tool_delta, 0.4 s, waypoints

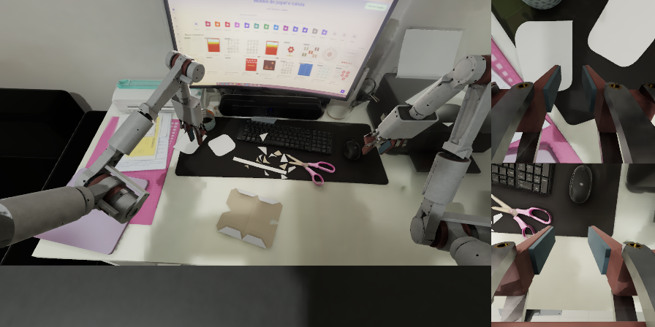R 378 561 400, 1 98 18, 100 -1 0, 41. L -180 677 530, -1 100 0, 88 0 -47, 26. Base. Head 0 58. Camera 729, 0 85 53, 100 0 0

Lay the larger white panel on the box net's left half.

R500500500500500500499 L507505533499500499499 B500500500
